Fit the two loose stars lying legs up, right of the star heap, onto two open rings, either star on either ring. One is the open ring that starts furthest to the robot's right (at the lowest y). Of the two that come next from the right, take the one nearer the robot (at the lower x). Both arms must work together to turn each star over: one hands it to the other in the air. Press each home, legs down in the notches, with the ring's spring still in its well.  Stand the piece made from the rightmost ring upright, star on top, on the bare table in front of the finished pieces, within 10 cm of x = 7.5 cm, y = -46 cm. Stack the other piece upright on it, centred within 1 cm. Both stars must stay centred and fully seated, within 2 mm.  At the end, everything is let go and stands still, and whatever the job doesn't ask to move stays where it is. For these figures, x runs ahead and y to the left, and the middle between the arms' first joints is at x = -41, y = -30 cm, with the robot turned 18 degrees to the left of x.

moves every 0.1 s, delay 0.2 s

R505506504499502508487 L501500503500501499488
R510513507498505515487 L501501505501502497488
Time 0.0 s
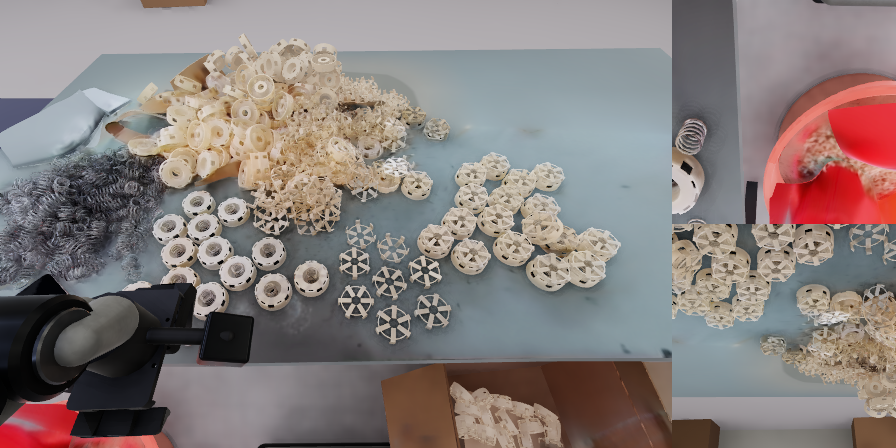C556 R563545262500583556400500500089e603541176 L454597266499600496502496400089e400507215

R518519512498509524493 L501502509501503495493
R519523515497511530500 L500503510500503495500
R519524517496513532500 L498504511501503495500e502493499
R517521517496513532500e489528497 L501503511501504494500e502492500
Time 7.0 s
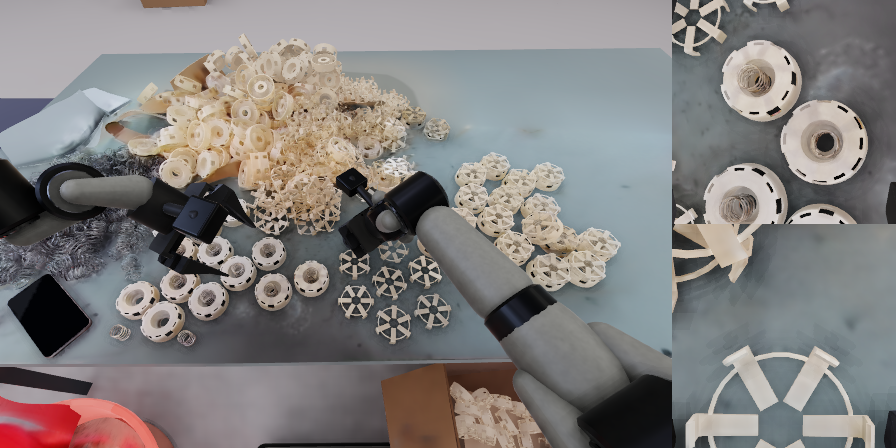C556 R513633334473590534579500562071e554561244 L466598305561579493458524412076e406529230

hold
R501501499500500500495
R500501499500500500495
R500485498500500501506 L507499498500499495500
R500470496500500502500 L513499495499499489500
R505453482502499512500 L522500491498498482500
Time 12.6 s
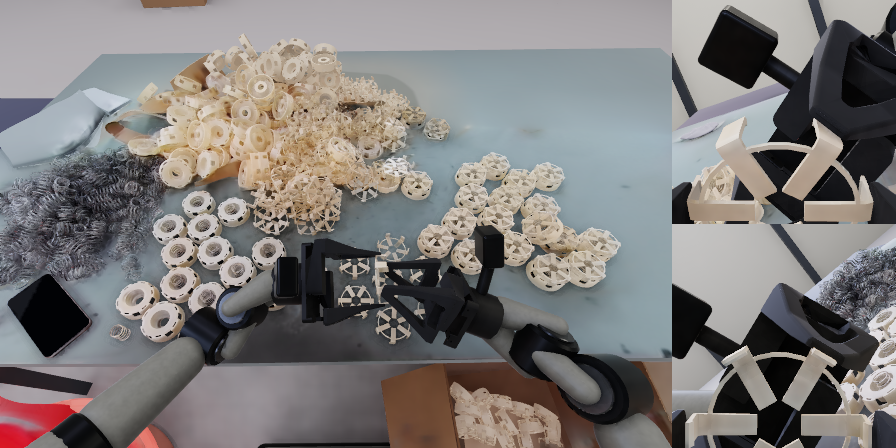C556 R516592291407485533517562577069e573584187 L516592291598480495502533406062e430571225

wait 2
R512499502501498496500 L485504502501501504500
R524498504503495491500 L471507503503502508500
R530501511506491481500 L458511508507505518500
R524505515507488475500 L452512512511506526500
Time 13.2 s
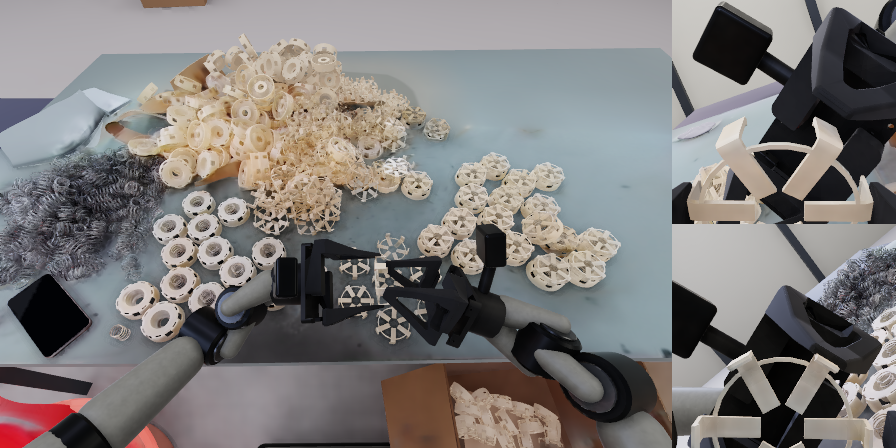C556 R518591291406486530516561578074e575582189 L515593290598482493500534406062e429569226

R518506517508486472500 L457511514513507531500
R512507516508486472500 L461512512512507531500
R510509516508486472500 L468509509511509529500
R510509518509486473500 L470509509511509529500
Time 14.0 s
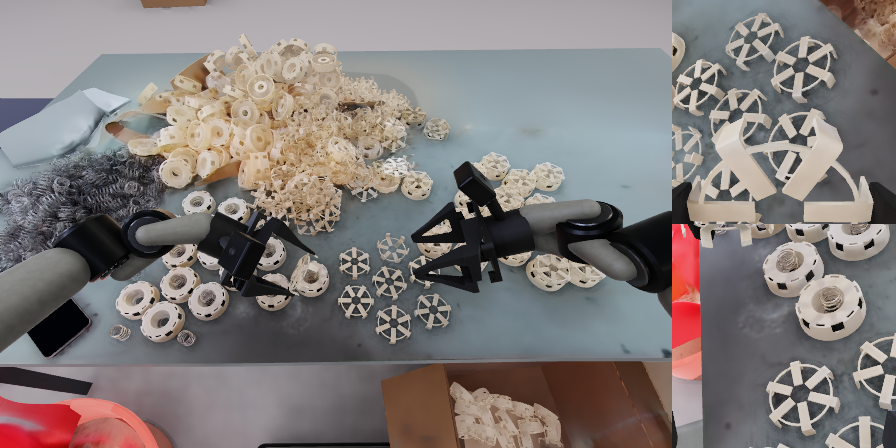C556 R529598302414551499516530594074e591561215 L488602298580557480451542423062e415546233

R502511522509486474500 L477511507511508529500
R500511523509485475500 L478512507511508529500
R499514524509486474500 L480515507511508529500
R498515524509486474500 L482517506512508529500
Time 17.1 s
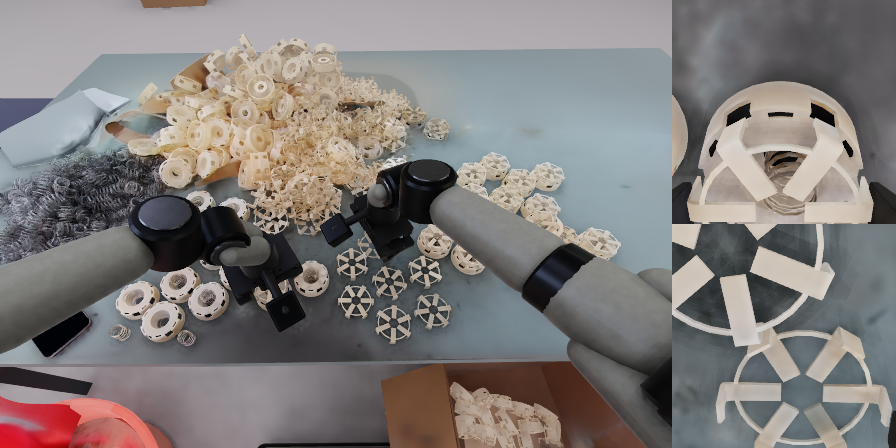C556 R521630326500600498461502592078e558547249 L472627303499600500414500449062e420540239

R498501503 L500505498
R497501503 L500506498
R498503503 L500505498
R499503502 L500506497
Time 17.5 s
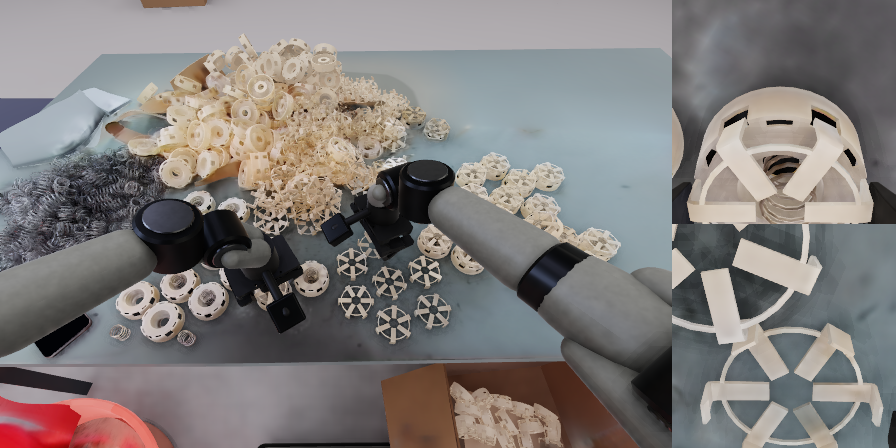C556 R521631327501600499461501592078e557548250 L472629303499600500414500449062e420541240

R498502502 L499506497
R498502502 L499505496
R498501502 L499505496
R498500501 L499505496
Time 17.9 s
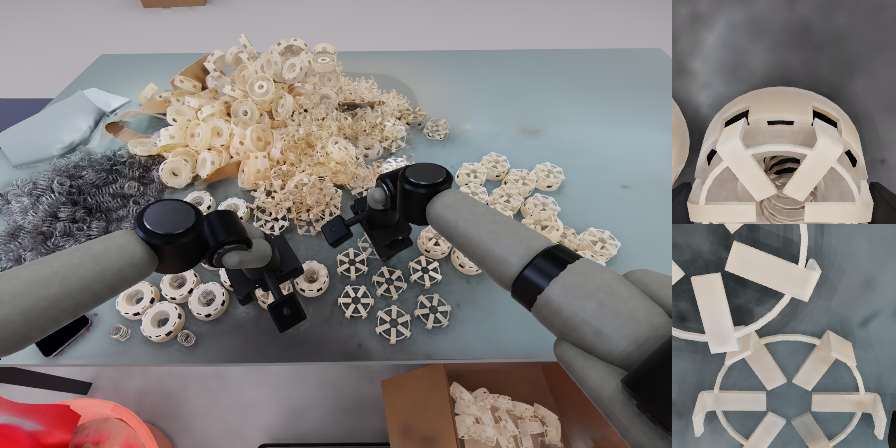C556 R521633327501600499461501592078e555548250 L473629303500600501414500449062e420541240

R499498502 L499505496
R499498502 L499505496
R499498502 L499505496
R498498502 L499505496
R498498501 L499505496
R499499501 L499505496
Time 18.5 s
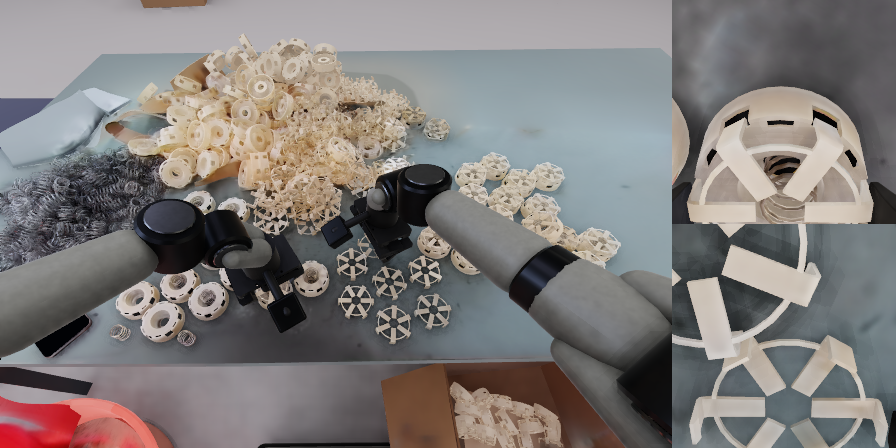C556 R521634327500600499461501592078e555548250 L473629303500600501414500449062e420541240

L499505496
L499505496
L499505496
L499505496
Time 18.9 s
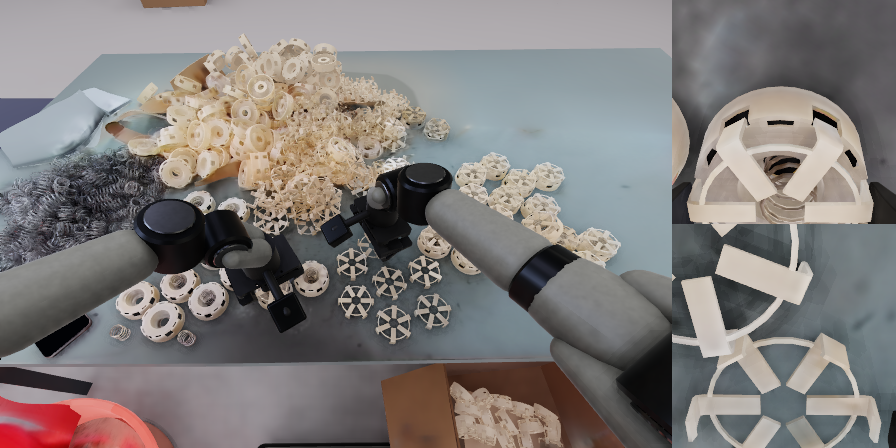C556 R521633328500600499461501592078e555548250 L473629303500600501414500449062e420541240

R498500500 L500503498500500500517
R497500499 L501500500500500500517
R497500499500500500479 L501499500500500500512
R500501499500500499479 L500497502
R500501499500500499489 L500497502
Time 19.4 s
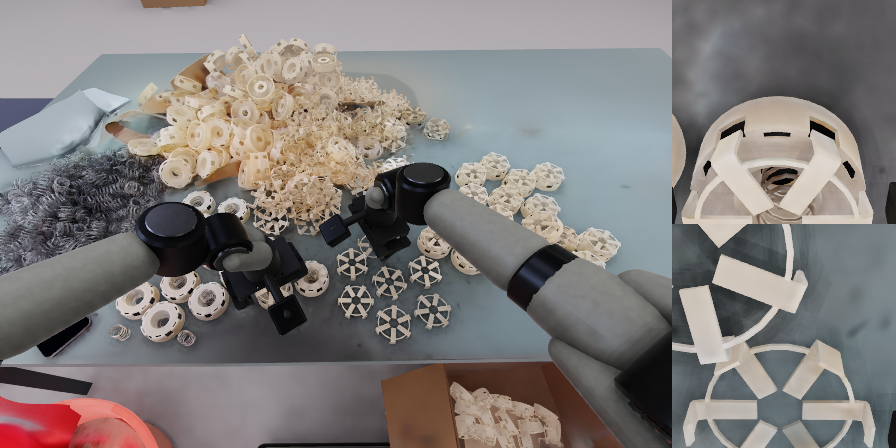C556 R520633328500600499461501592073e555548250 L473630303500600501414500450077e420541239

L500498502
L500498501
L500498502
R500500499500500500506 L500498501
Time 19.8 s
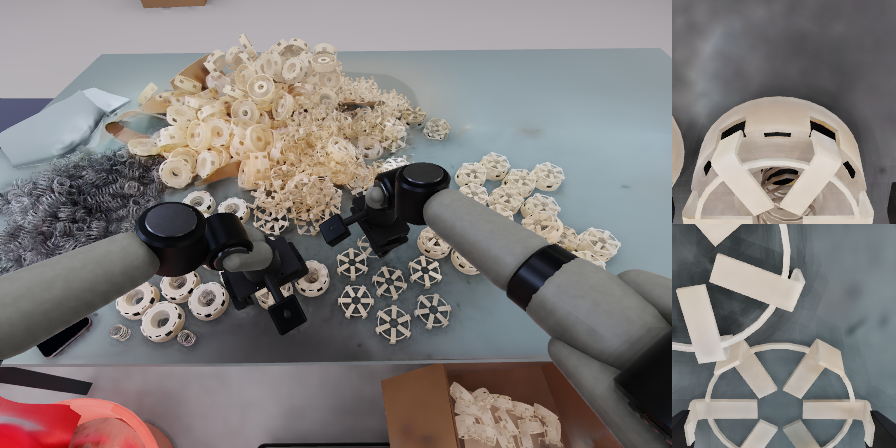C556 R520633328500600499462500592061e555548250 L473630303500600501414500450078e420541239

hold
R502486499499501501500 L504486499498498496500
R504471500499502502500 L506474497497497492500
R506459489494507510500 L513465496494495483500
R509452479490513517500 L513465495492493477500
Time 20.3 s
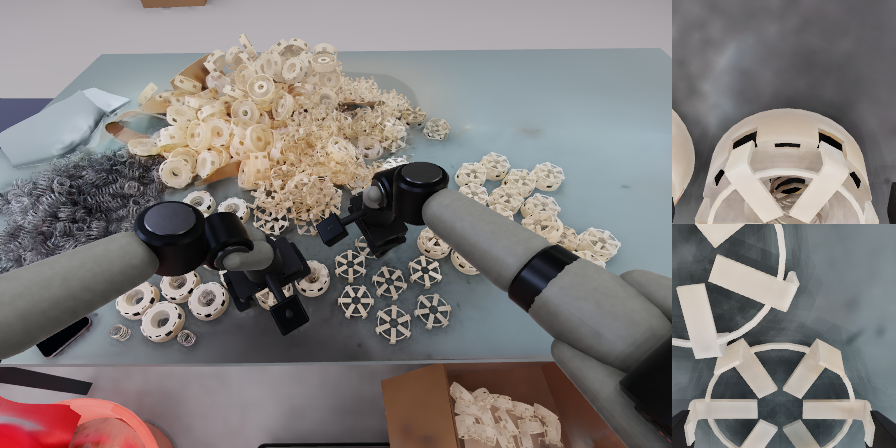C556 R519631327499600499462501592062e557548249 L475628301504600499414503449078e419540239

R512462471488516521500 L515473492490492475500
R512472469487517522500 L518478489490492474500
R509485464484517522500 L519484488489492474500
R507488467485516522500 L515487489489491475500
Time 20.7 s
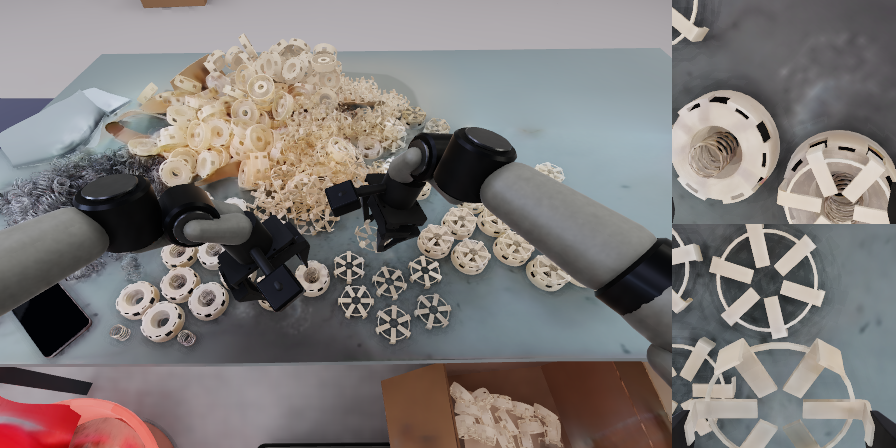C556 R518612318472595489476504597062e572546244 L482613300536593489423523440078e415538237

R504487473486516522500 L515489492489491475500
R503488476486516522500 L516489492489491474500
R502491478486517523500e519511474 L517490493489491474500
R501493479486517523500e516513472 L518490492489491473500
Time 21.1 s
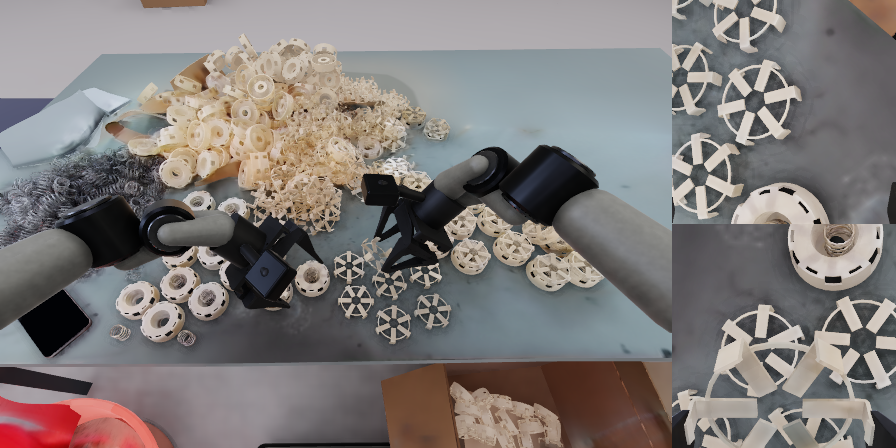C556 R518606306439577480494521598062e583551233 L490607296568571482442537428078e413542234

R501493481486516522500 L520491494489491473500
R500493483487516522500 L521492494489491473500
R498494483487516523500 L521492495490491473500
R500496483486517523500 L520492496490491473500
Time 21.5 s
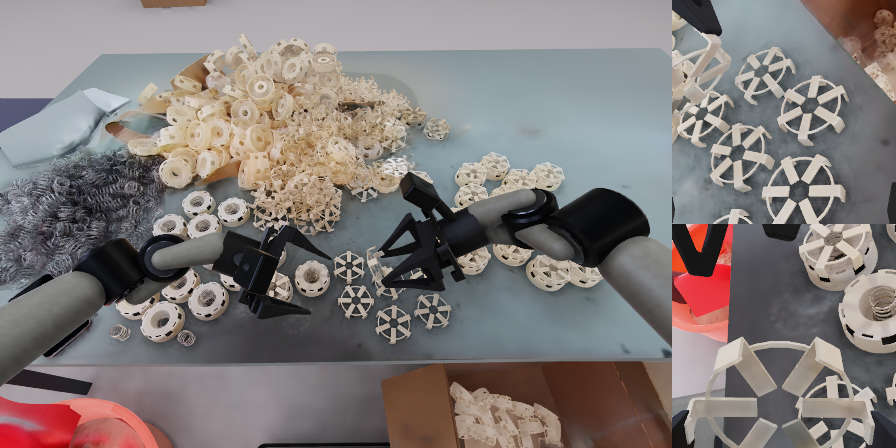C556 R517601298414548485506540592062e588557222 L496602293590539483466542416078e415552230

R500497485487515520500 L518495498490492476500
R499498487489512517500 L516497497492494479500
R500497493493508512500 L512497498494496485500
R501498496495506508500 L508498499496497490500
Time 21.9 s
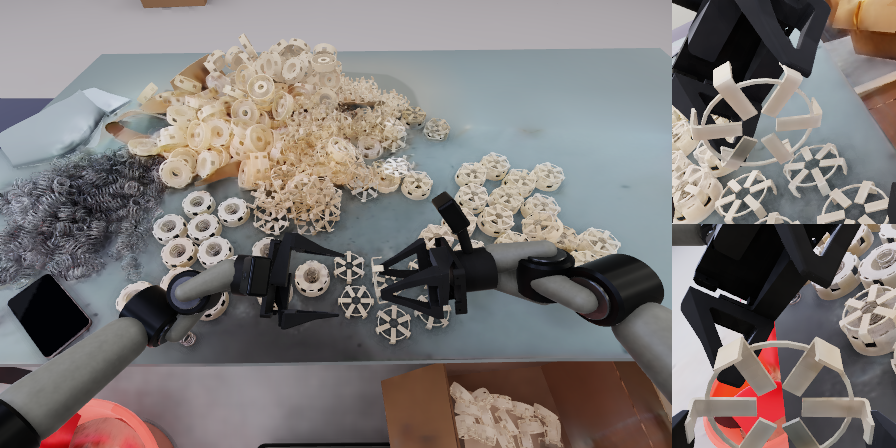C556 R515599292402518498509558581062e589566210 L504599292600504492491538408078e421563227

R502497500498504504500 L503499500498499495500
R502497502
R502497503
R502496503
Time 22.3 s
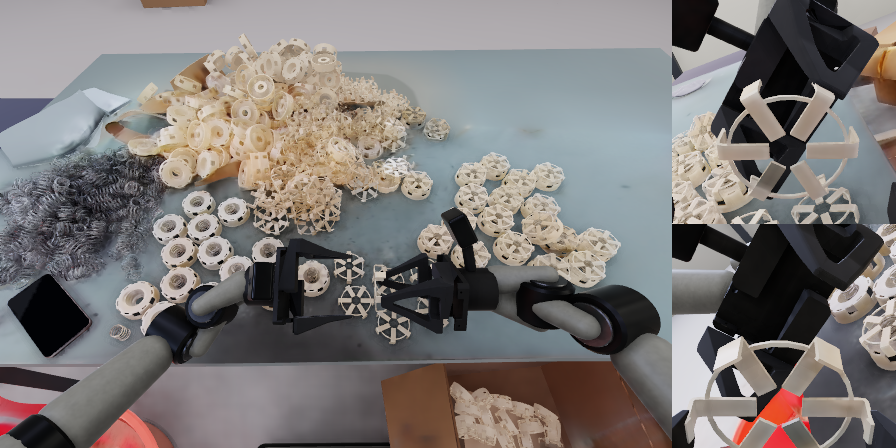C556 R515599289400508504508564576062e588569205 L507599291600492494497534406078e425568225

R502496504
R502496503
R501498502
R501498501
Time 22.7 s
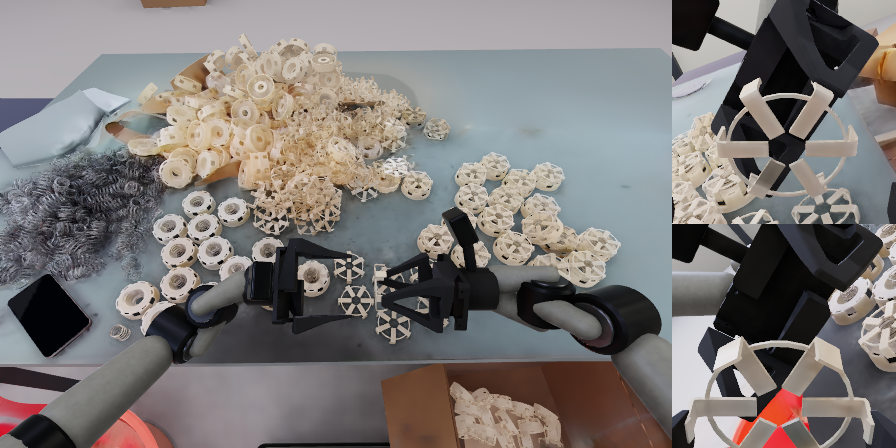C556 R515599290400508505509564576062e588569205 L506599291600492495498534406078e425568225

hold
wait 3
L511497500
L521495499500501499500
L525495499
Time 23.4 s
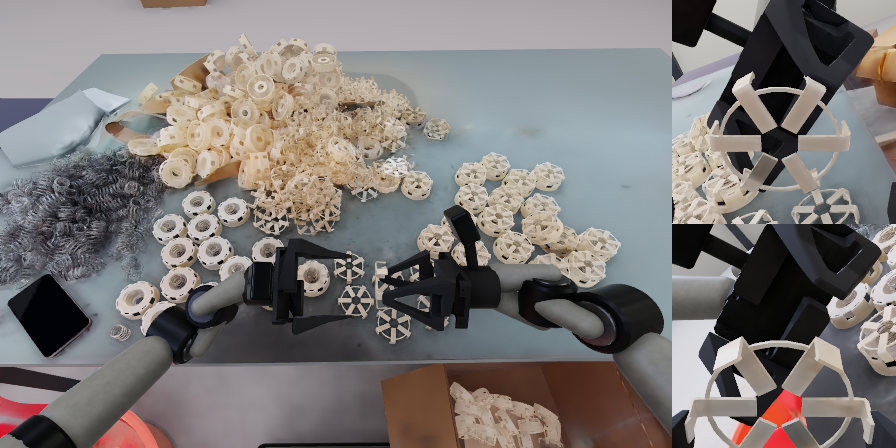C556 R516598290400508505509564577062e588569205 L507599291599491495498534406078e426568225

L525495497
L517497498
L512498498
L508498499
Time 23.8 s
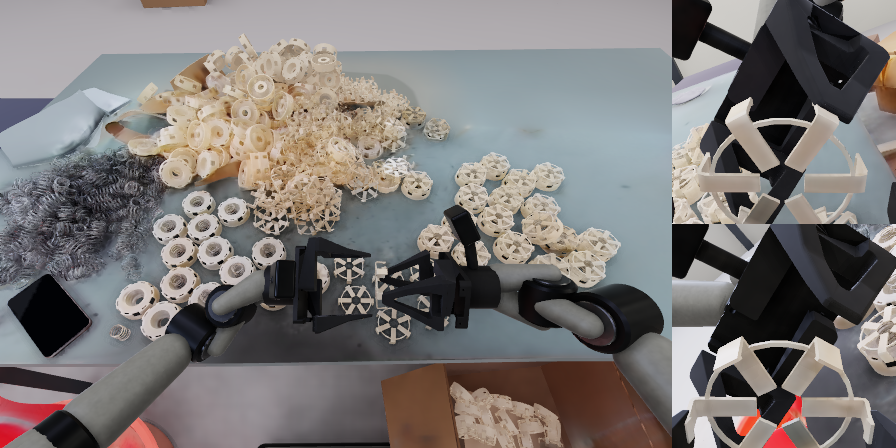C556 R516598290400508505509564577062e588569205 L514598291599490494498534406078e428569226

L506498498
L504498499
L504499498
L503499498
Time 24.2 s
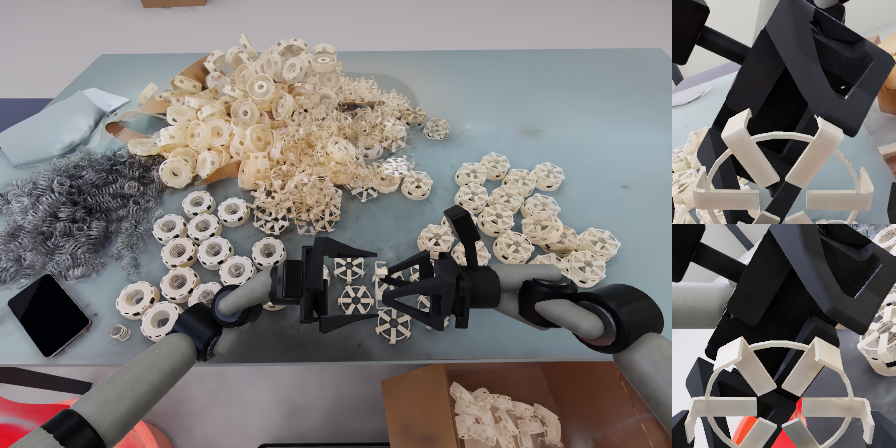C556 R516598290400508505509564577062e588569205 L515598291599490495498534406078e429569226

L503500499
hold
hold
hold
hold
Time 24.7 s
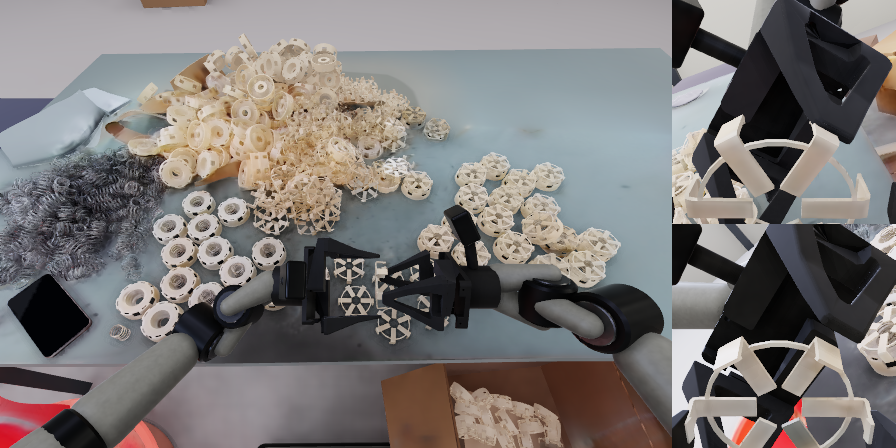C556 R516598290400508505509564577062e588569205 L516598291599490494498534406078e429569226

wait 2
L500500500499500500479
L500500500500500500479
L500499500500499500488
L500499500500499500495
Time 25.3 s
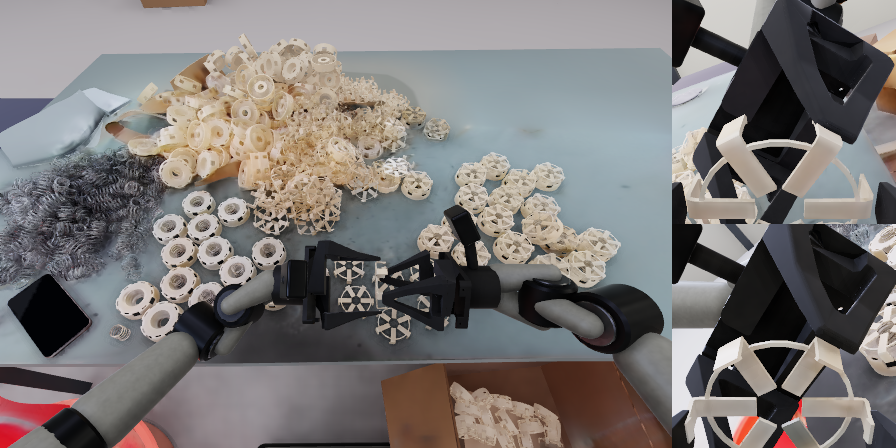C556 R516598290400508505509564577062e588569205 L516598291599491494497534406065e429569226

L500499499500500500495
L500499499500501500495
R499501500500500500514 L500499499500500500505
R500501500500500500514
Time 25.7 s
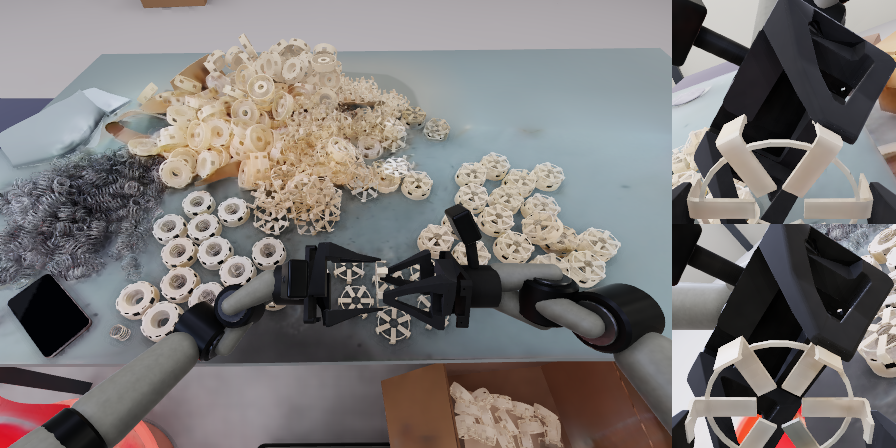C556 R516598290400508505509563577062e588569205 L517598291599491495498534406062e429569226

R500501500500500500510
L498503501
L498503501
L499502500
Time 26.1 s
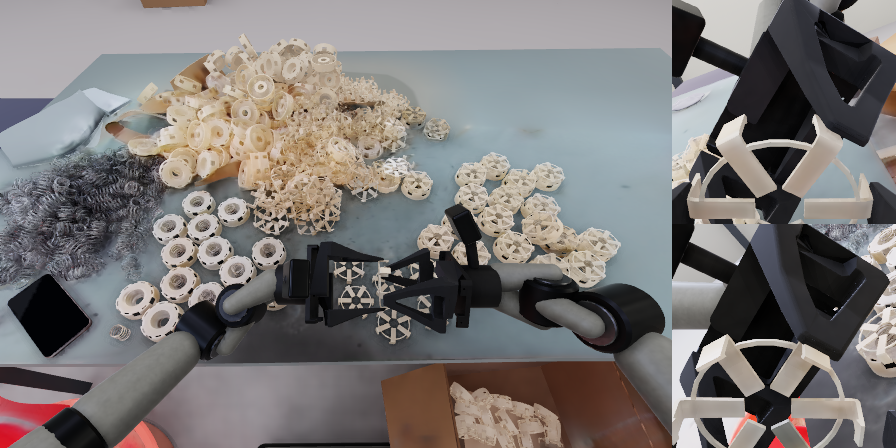C556 R516598290400508505509563577074e588569205 L517596291599490494498534406062e429569226

hold
R513499500502497497500 L486504503500501505500
R527497501504494493500 L473506506501501510500
R537497506510489484500 L465506513503501521500
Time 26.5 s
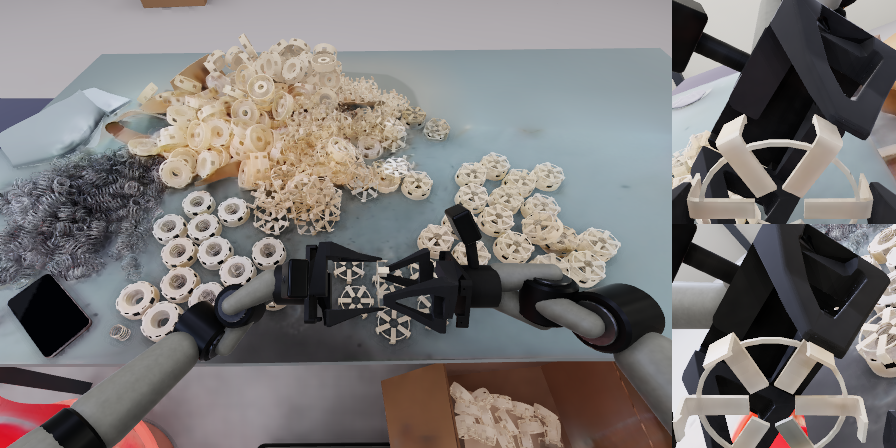C556 R516598290400507505508563577074e589568206 L516597291599491495498534406062e427568226

R538493512516485479500 L468504516504502529500
R530491513517483477500 L474501518505502532500
R523495510515482477500 L478501518505502531500
R519497510515482478500 L482503516505502531500
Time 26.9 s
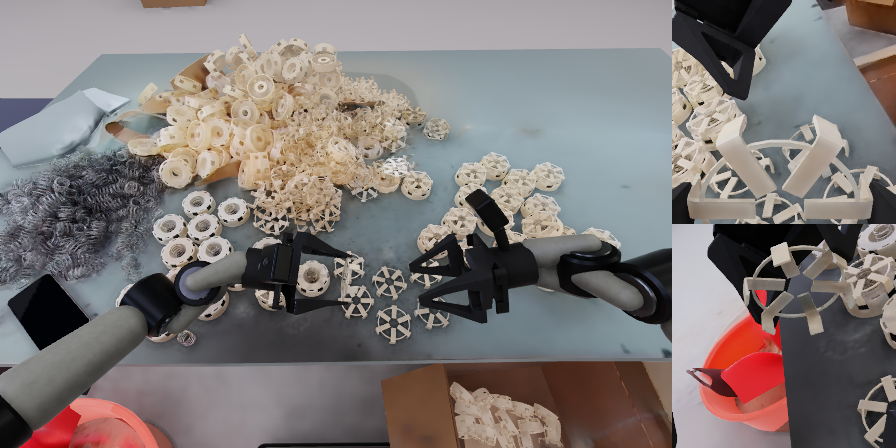C556 R528598292405529491507550587074e594560211 L505601296597523493486533407062e419557229

R520497512516483478500 L484504516505502531500
R518497512516483478500 L487503515505503531500
R516498512515482478500e502471517 L488503514505503531500
R515499513515482478500e501471517 L490505512504503531500
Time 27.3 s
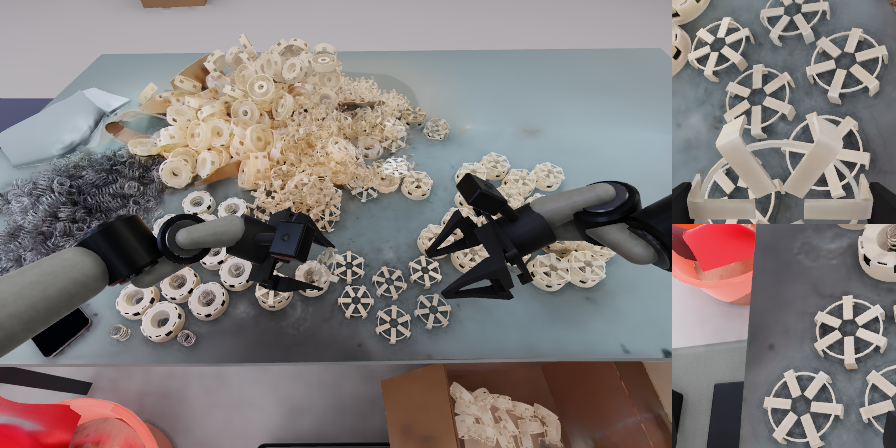C556 R536598295423560479497529596074e596550218 L497605302577563494470527408062e414542234

R516498515516483477500 L494505511504503531500
R516499516517483477500 L499508508504504530500
R511503513515482478500 L501509508503505530500
R509507513515482479500 L502515506502504526500
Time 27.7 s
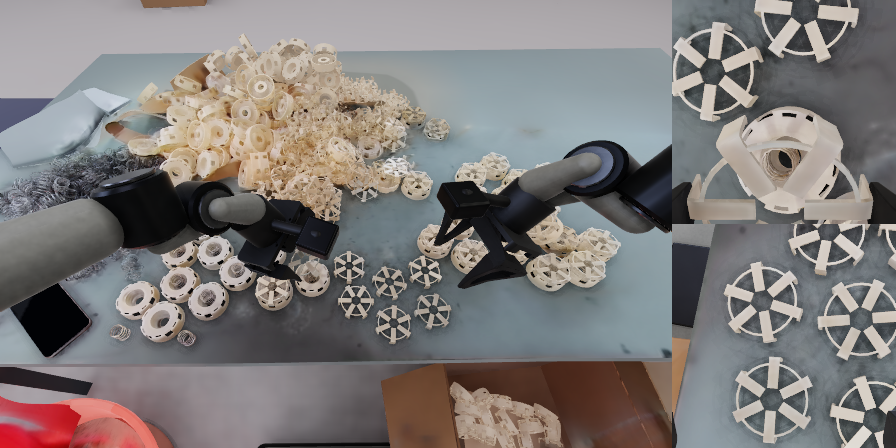C556 R542600299453585479479512597074e596541224 L489610307540592497460515410062e418533240

R507508515515482479500e495485511 L502518506503502523500
R504512514514485481500e494487511 L503520502502501515500
R505512517513487484500 L505518500500502508500
R504513514509492490500 L503516500499501503500
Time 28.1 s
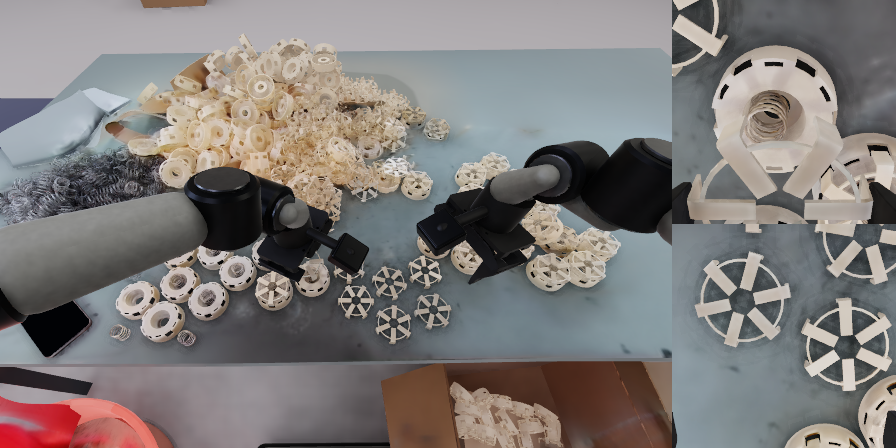C556 R546606303486598489457504590074e594538228 L488618309505600500453503412062e428531247

R500517506504495494500 L501517498
R499511503502498498500 L503513496
R499504501 L504505498
L505500499
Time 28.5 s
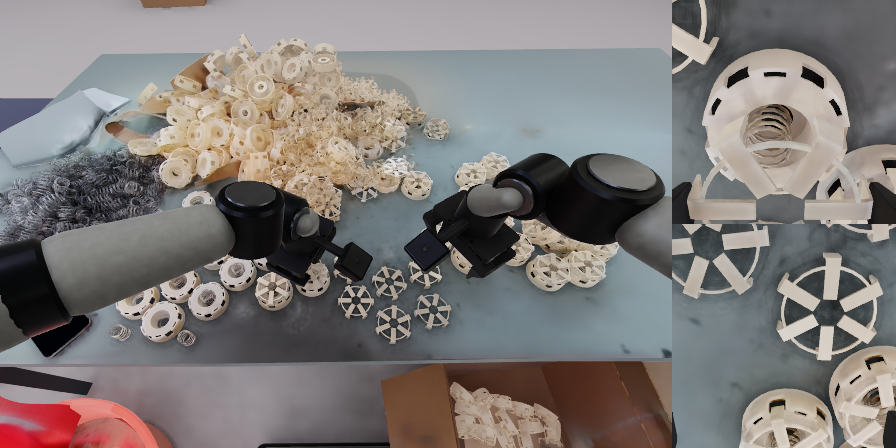C556 R548611307500600499448501586074e592538230 L488623309500600500454500411062e433533249

L504500500
L503501500
L503500500
L502500499
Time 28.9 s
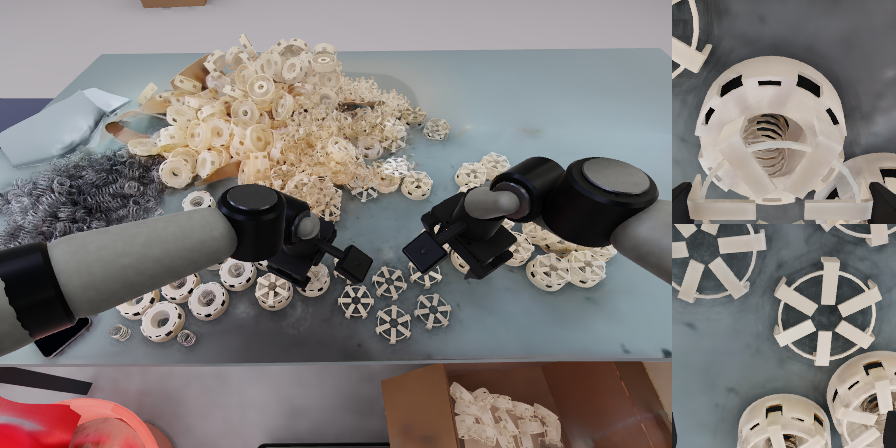C556 R548611307500600499448501585074e592538230 L488624309500600500453500412062e433534249

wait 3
L503504500
L505507501500499500500
L504509500
L501509500
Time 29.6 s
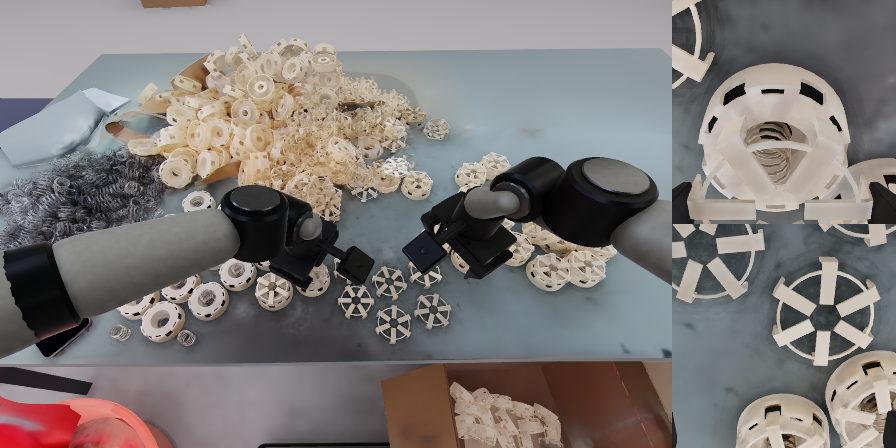C556 R548611307499600499448500585074e592538230 L489625309500600500452500412062e434535249

L498506502
L498505502
L499505502
L499505501
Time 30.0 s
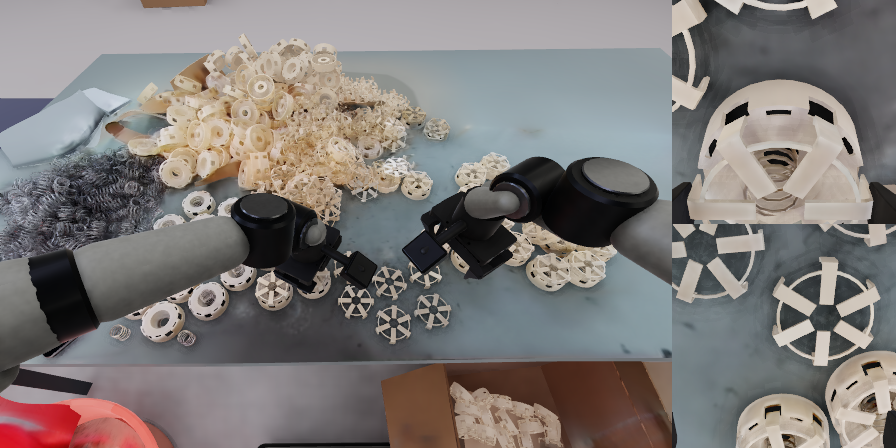C556 R547611307499600499448500585074e592538230 L490627309500600499453499412062e435537249

L498506499
L498506499
L498506499
L498507499
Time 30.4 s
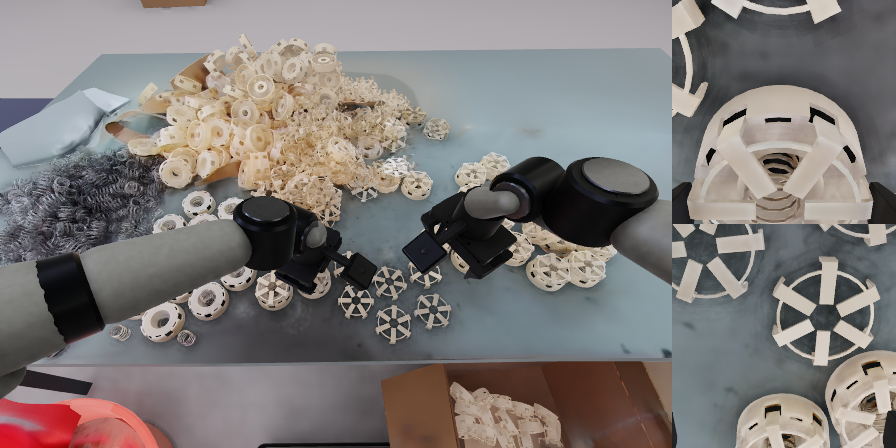C556 R548611307499600499448500585074e592538230 L490629309500600499453499412062e436537249

L497506499
L497506498
L497506498
L497505498
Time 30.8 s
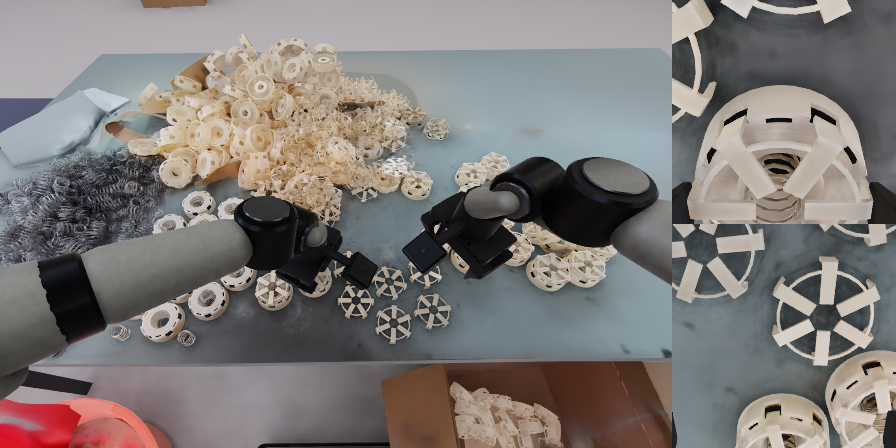C556 R548611307499600499448500585074e592538230 L491629309500600500453500412062e436538249

L497506498
L497505498
L497505498
L497506498
L499502499500500500517
L501499500500500500517
L500499500500500500512
hold
L496487498
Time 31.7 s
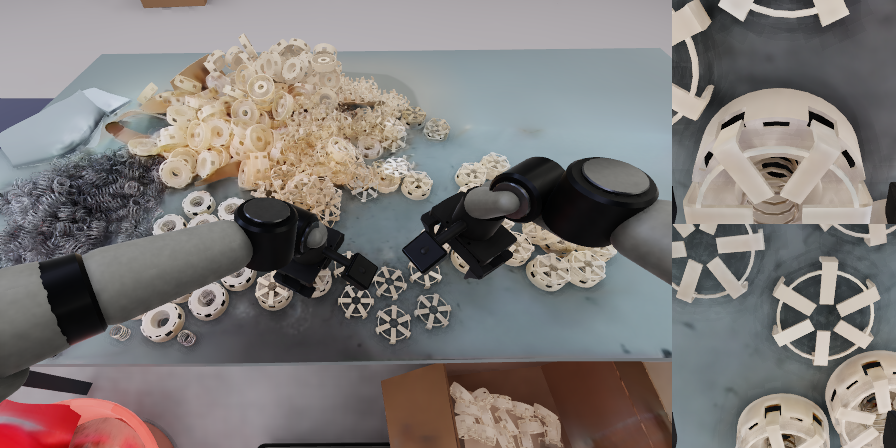C556 R548611307499600499448500585074e592538230 L491629309500600500453500412077e436538249

L492474497
R485500500 L476461491
R471500500e489501511 L456457488
R448500499e479507518 L442464482499497502500
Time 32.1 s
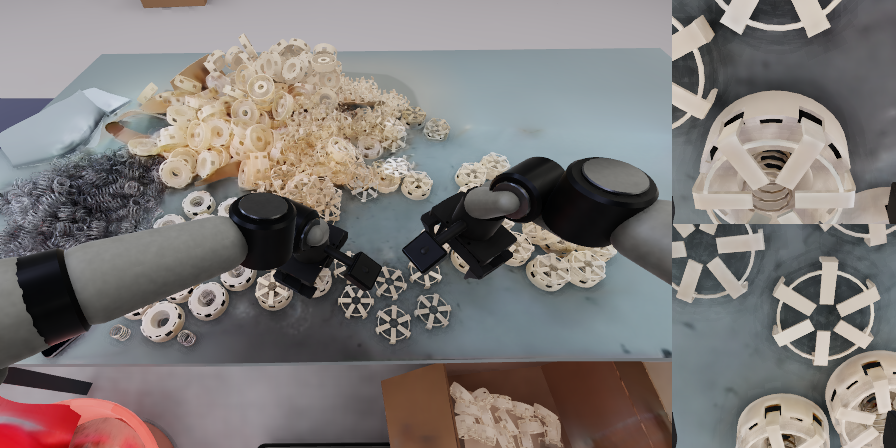C556 R547611308500600500448500586074e591539231 L491623307502600501451502413078e432534248

R436497502 L439468480499497502500
R432495505 L442472478
R431499501500498500500 L443473478
R431503500 L442474479
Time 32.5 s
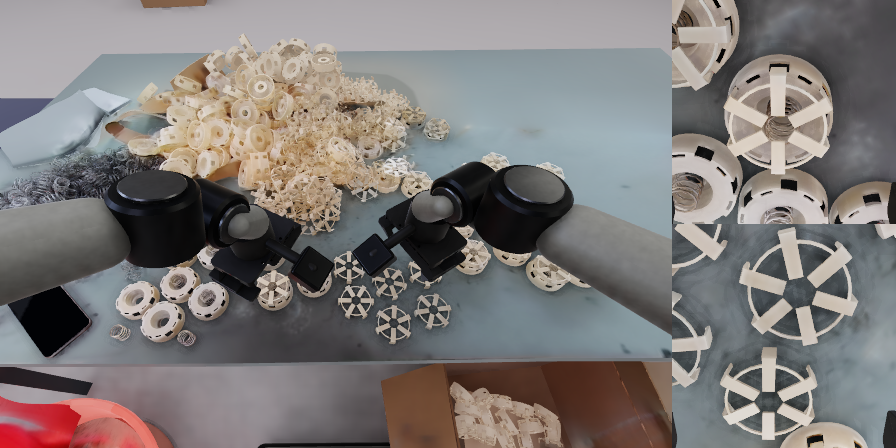C556 R528613307500600500448500586074e583542236 L472609300501600500452500412078e417520239

R432504501 L441476477
R441507500e457503519 L442477477
R449511499e460500516 L442478477
R468511502 L449480479
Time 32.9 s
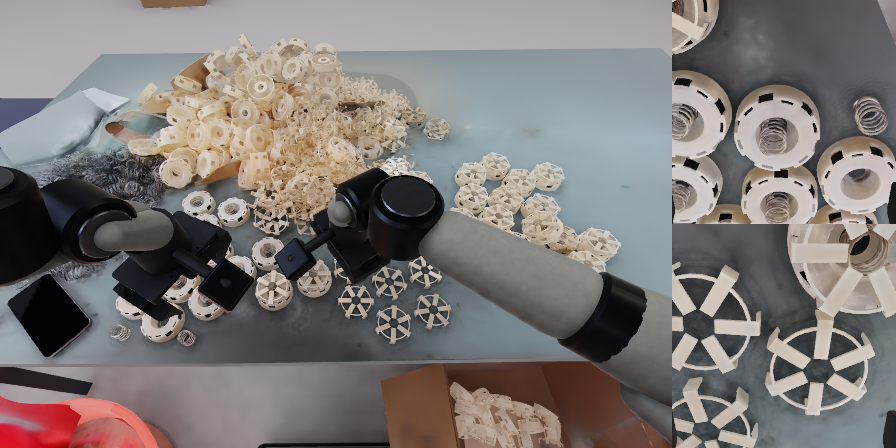C556 R502616308500600499447501585074e567548244 L450600292500600500451500413078e406507225

R482512502 L457483481
R494508501 L471488486
R499505498 L480491491
Re499493503 L491494495
